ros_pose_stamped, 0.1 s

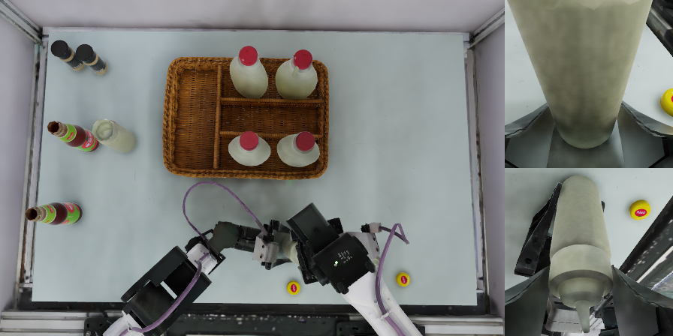R 213 -104 144, -2 -2 -100, -96 -27 3, 56. L 214 -103 26, -18 -98 -4, -98 18 0, 58. Camera 302 1 1008, 11 0 -99, 1 -100 0
right_pose: {position: {x: 0.2132, y: -0.1040, z: 0.1443}, orientation: {x: 0.797, y: -0.604, z: -0.004, w: 0.013}}
right_gripper: {position: 0.0555}
left_pose: {position: {x: 0.2141, y: -0.1025, z: 0.0256}, orientation: {x: 0.463, y: -0.554, z: 0.442, w: 0.532}}
left_gripper: {position: 0.0581}

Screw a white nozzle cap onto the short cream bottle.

right_pose: {position: {x: 0.2138, y: -0.1020, z: 0.1436}, orientation: {x: 0.798, y: -0.603, z: -0.006, w: 0.006}}
right_gripper: {position: 0.0718}
left_pose: {position: {x: 0.2153, y: -0.1007, z: 0.0238}, orientation: {x: 0.467, y: -0.553, z: 0.440, w: 0.532}}
left_gripper: {position: 0.0401}
